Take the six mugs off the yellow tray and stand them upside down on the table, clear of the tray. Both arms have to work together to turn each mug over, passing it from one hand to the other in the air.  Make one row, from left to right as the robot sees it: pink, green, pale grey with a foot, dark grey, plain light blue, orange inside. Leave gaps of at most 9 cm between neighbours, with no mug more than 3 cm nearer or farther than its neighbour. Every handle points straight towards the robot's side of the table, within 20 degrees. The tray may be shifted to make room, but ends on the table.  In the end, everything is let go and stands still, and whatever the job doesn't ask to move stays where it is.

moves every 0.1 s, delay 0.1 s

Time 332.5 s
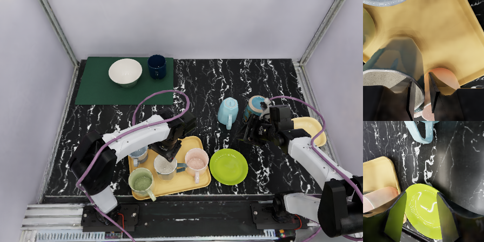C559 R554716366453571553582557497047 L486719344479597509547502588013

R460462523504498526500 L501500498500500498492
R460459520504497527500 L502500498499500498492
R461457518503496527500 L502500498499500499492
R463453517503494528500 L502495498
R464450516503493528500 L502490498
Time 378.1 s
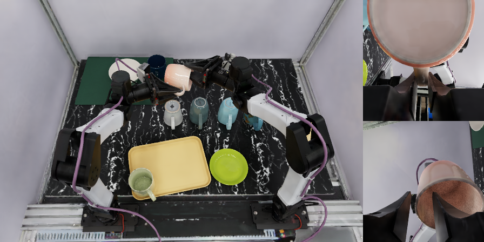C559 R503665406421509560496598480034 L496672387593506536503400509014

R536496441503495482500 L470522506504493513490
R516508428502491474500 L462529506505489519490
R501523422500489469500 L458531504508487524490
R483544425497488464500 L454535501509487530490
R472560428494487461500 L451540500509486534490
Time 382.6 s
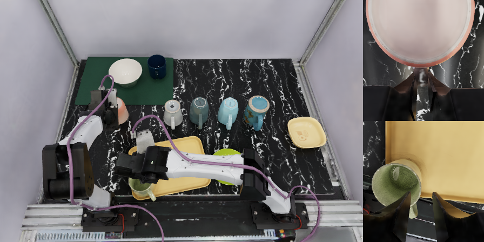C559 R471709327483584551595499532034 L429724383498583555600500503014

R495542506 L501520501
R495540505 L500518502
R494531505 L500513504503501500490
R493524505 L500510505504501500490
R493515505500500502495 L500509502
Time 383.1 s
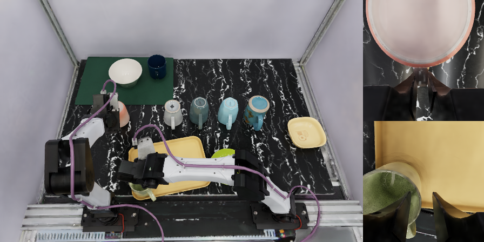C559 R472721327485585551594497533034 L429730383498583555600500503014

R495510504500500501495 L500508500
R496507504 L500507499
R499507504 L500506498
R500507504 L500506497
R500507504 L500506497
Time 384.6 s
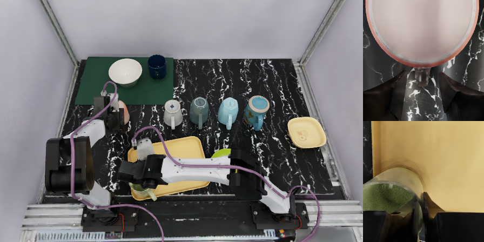C559 R470725328484585551594497533007 L429732384498582557600501503047

R499498499 L500488490
R499498499 L500475484
R499498499 L500463481
R499492499 L502454478503500498500
R499486499 L504453476503500496500
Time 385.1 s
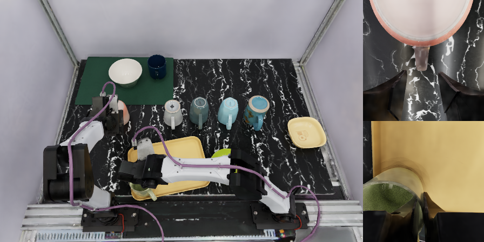C559 R470725328484585550594498533007 L429727378498583555600500503047

R500473500499501501494 L513458476502499488500
R501460501498501502494 L523461479502499480500
R506457512491505506494 L536463486502499472500
R512461523485509510494 L545464491503500467500
R522470532478513513494 L554463500504501462500
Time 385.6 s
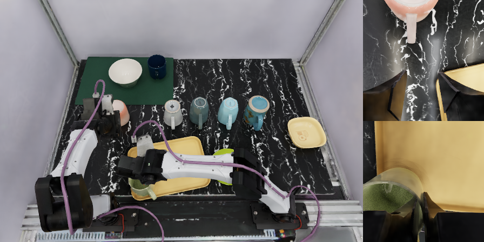C559 R471721329485588544595500532007 L434716370509582556599486504047

R527471536476515516494 L559460506504501458500
R529471532475516521494 L562457513504502456500
R525472528476516526494 L564453519505503455500
R526473528480518531494 L564449524506505455500
R527472532484519534494 L564447526505506455500
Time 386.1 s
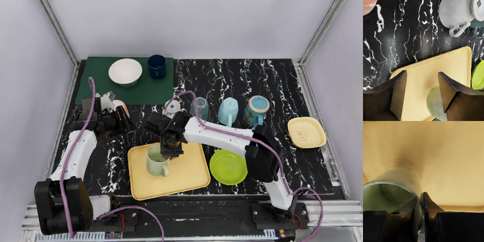C559 R487720346483597520599516505007 L451708371542570557583445506047

R529467535493522535494 L561444524504508455500
R530461542501524535494 L558441521504509456500
R528452546510526534494 L553437517503511457500
R526445548516527533494 L550435513502513458500
R522437549520527532494 L545437509500515461500
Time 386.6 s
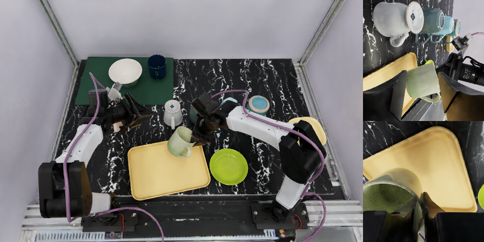C559 R509718360464591520586541470007 L470695379572542555548412504047

R521433551521527532494 L540438506499516464500
R517430554522526533494 L534441503500515469500
R514428557522526534494 L529443501502514473500
R503428560522522537494 L523447499503513479500
R491427561522519540494 L518452498504512483500
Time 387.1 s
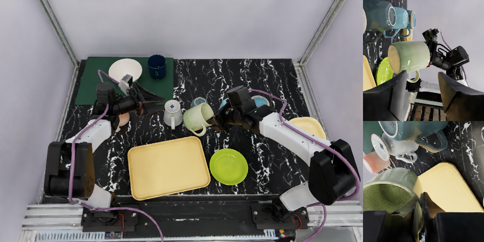C559 R523704376454574550557567453007 L482683384588515545513401507047

R472431560521513543494 L512461497505509488500
R459434558520508544494 L508469497506507492500
R448445550518503542494 L506477496506505495500
R446452540515500539494 L505481496506504497500
R448451527515498535494 L505484497505504498500
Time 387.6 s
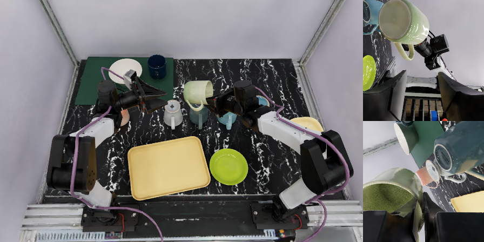C559 R517697395443549566520586453007 L484676384592504540502400507047

R452446519516496532494 L505485497505504499500
R465442513516497525494 L504487497505503499500
R476441511516498520494 L503491498504502499500
R484443509515498516494 L501497499
R486446508515498513494
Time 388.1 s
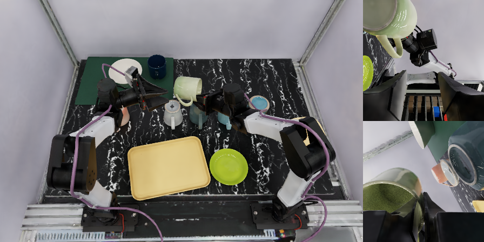C559 R507698399435537567502588453007 L486672383593501537500400502047

R487450507514498512494
R488452507513498511494
R488455506513498510494
R490462504512498508494
R494474502509499505494
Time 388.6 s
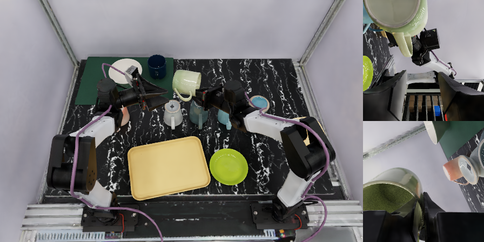C559 R504689401432528568496591459007 L486671383593500537500400501047

R498487501505500503494
R501494501
R502497501
R502500501
R502501501
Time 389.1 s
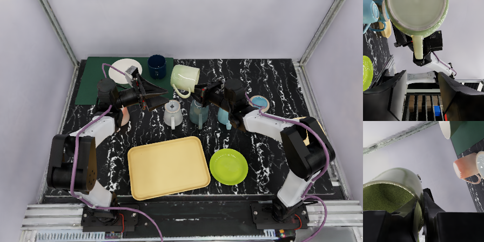C559 R503684401430521569493593465007 L486672383593501537500400501047

R502502501
R502502501
R502502500
R502502500
R502502500
R501502500
R501502500
R501502500
R501502500 L512502501500500500500
L523504503502501500500
L534505506
L538502510504500500500
L531495513506498500500
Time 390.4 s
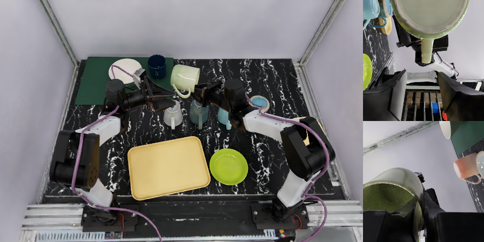C559 R503684401430520569493593465007 L493675383594502533501400505047

L525490514507497499500
L513489512507496499494
L506491509506496499494
L501492507506497499495
L500491505506498499500
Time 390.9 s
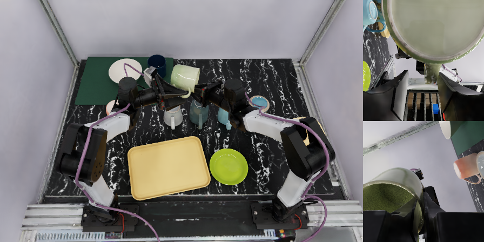C559 R503684401430520569492593465007 L501676386594502534501400504042

L500491504506499499500
L500491504505499499500
L500492503505499500500
L500494502504499500500
L500497501502499500460
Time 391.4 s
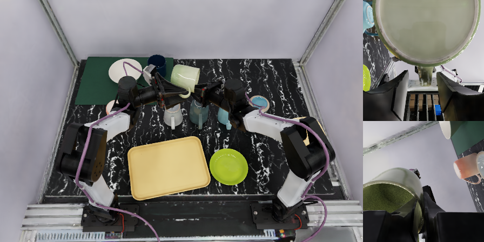C559 R503684401430520569492593465007 L501674387594501535501400500042

L500499500501500500460
L500499499500500500471
L500500499500500500487
L500500499501500500487
L500500499501500500487
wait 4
R500501499500500500529
R500501499500500500529
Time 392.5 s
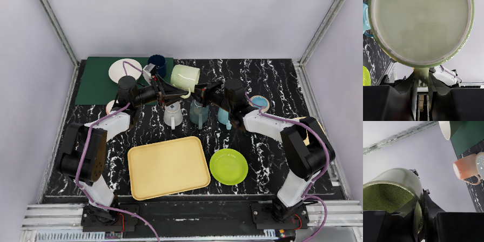C559 R503684401431520569493593465008 L501674387594500535500400500014

R500501499500500500525
R501505499
R501508499498500498500
R501509499498500497500
R501509499498500497500
R509509496498500497500
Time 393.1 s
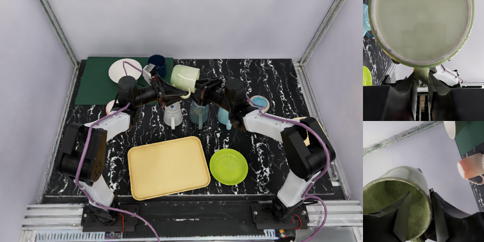C559 R503682402430518569490594466035 L501674387594501535501400499014

R518508494498500498500 L500498499
R532506490500500495500 L493500503501498502490
R542502489502500493500 L486502507503497504490
R546500487506499484500 L478509512505493510490
R543501485509498476500 L472513515507490514490
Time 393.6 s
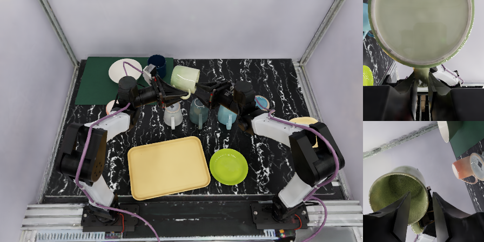C559 R513683400433521571493594466035 L501675387593502536503400499014

R539507481510496468500 L463518518509486521490
R538515478509495463500 L459518517511484526490
R539523475507494460500 L455520515511483531490
R541527473506494458500 L452523515511483535490
R543526470505493457500 L450524516509484538490
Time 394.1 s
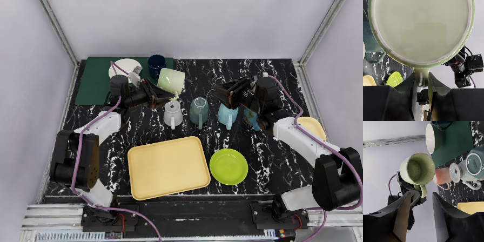C559 R530679394441529575524595482035 L488686392582523552529404497014

R545523468505492457500 L449523516508485541490
R548520466505492457500 L449520515507487542490
R551516465505492457500 L449517513506488543490
R553512464505491457500 L451515509505490544490
R554508463504491458500 L454513506504492544490
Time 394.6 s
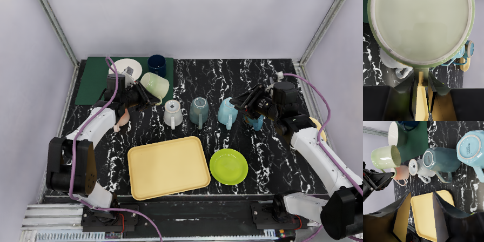C559 R547683381452546575564576494035 L472700397553554565570428503014

R556506461504491458500 L461513497502495544490
R556506458502491458500 L468514490499498544490
R555505456501490459500 L475519480496501542490
R554504456500490459500 L478522473494503540490
R549503459498491463500 L481527472494503533490
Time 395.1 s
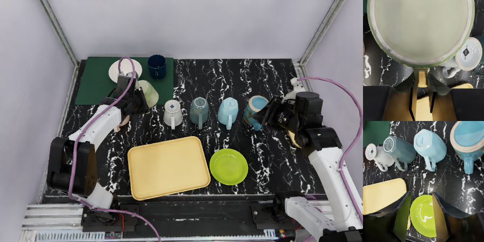C559 R567682367470556577591541506035 L462710393519575563595471506014

R543503461497491466500 L482533471493503528490
R534502468496492472500 L482536476493501520490
R528502473496493476500 L484533483494500514490
R518501483496495483500 L487520493497499509490
R511501491496496489500 L491511499499498506490
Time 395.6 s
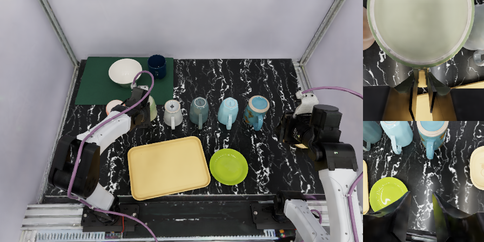C559 R581682355484561577599508513035 L460722384502583556600497501014

R506500498496498494500 L493503502501498504490
R504499501497499496500 L495499503502498503490
R503498502498499498500 L495500502501499502490
R503497502 L495501500
R502497502 L496501500
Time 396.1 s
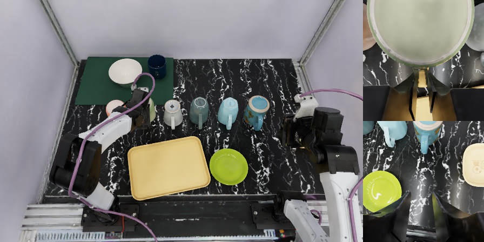C559 R583682353487563576599502516035 L459723384500583556600499502014

R501499502 L496501500
L497501500
hold
hold
hold
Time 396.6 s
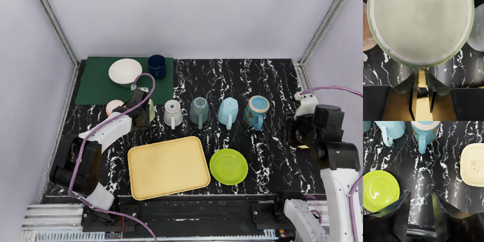C559 R583682353487565575599501516035 L458723384498582557600500502014

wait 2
L500505499
L500509499
L501515499
L501518500
L502516502
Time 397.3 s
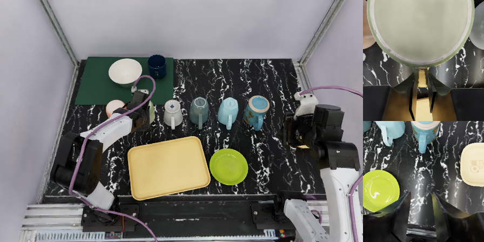C559 R583682353487565575599501516035 L458726383498583555600501502014

L502514504
L502509505
L502509504
L501507501
L501506499
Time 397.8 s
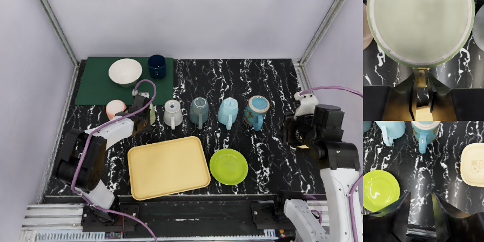C559 R583682353487565575599501516035 L458731384498582557600501502014

L500505498
L499505497
L499505497498499501535
L500505497498499501535
L500505496498500501531
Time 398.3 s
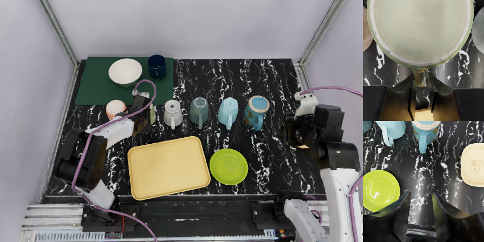C559 R583682353487565575599501516035 L458731385498581558600500503030

L499506494496500500500
L499505493496500500500
L499504494497500500500
L500504494497500500500
L500497490497500500500
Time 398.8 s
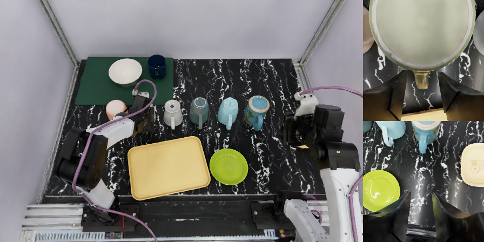C559 R583682353487565575599501516035 L458731385497581558600501503047

L499491487
L500479481
L501465479
L500454477
L498451476
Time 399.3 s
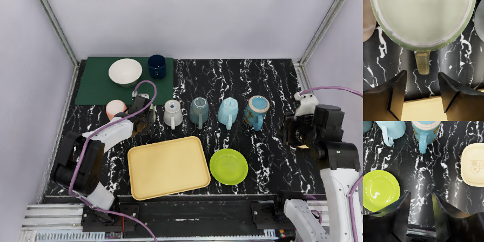C559 R583682353487565575599501516035 L458728380497583555600502502047

L488448475503501499500
L480444475505502498500
L470436472508505498500
L464432469510507498500
L461433465511509498500
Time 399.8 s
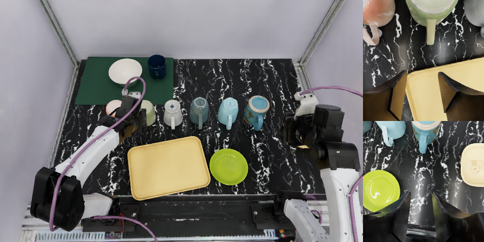C559 R583682353487565575599501516035 L452709370500580560600499501047

L462436462511511499500
L469444462511511500500
L475450464510512501500
L485461469508511501500
L490467474507511501500
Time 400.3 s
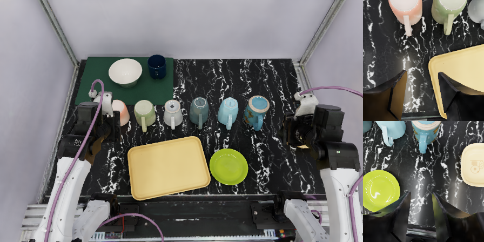C559 R583682353487565575599501516035 L437687357502569572600499498047

L498478483505509501500
L503485490504508500500
L506489496503507500500
L505489499503505499500
L504489501504504499500
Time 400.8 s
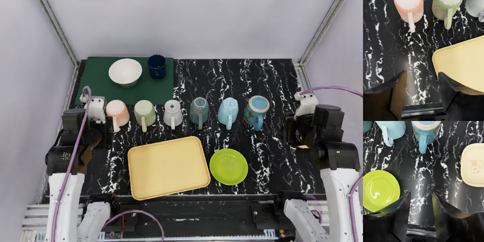C559 R583682353487565575599501516035 L435683351505567574600501492047

L503488502504503499500
L502488502504502499500
L501491502503502500500
L501495501
hold
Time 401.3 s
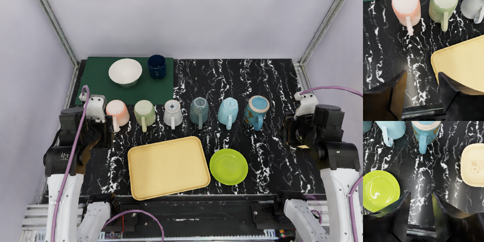C559 R583682353487565575599501516035 L436680351508565576599500489047

hold
hold
hold
hold
hold
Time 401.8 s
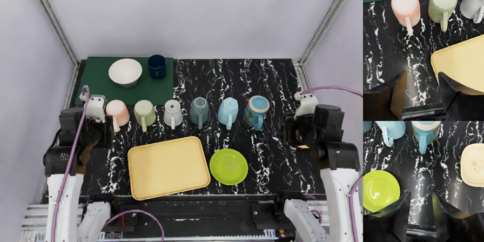C559 R583682353487565575599501516035 L436680351508565576599501488047

hold
hold
hold
hold
hold
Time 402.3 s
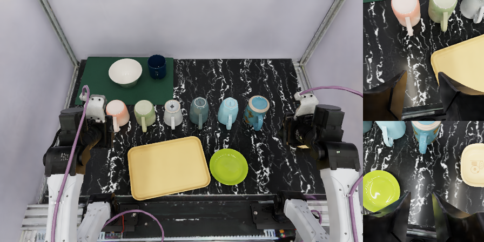C559 R583682353487565575599501516035 L436680351508565576599501488047

hold
hold
hold
hold
hold
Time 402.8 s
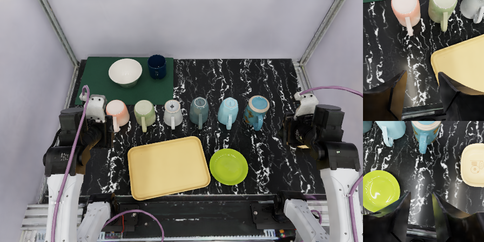C559 R583682353487565575599501516035 L436680351508565576599501488047

done
